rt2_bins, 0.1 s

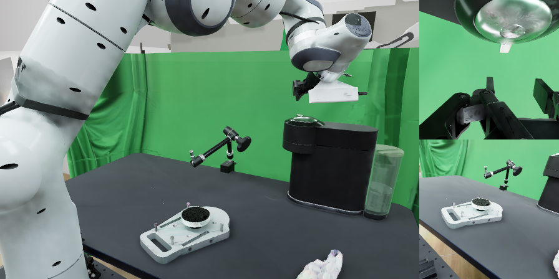R 800 -207 382, 68 45 -59, -56 83 -2, 45. Camera -171 -431 505, 81 51 -28, 54 -84 0

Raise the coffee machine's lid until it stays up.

0 128 128 128 127 128 128 118
